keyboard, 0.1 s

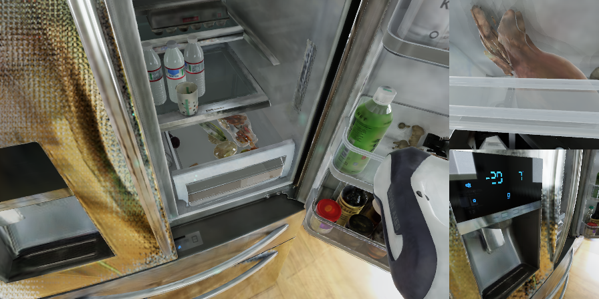R 489 457 398, 44 70 56, -82 6 56, 81. Camera 817, 1 74 67, 100 -1 0

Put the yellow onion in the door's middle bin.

> z7
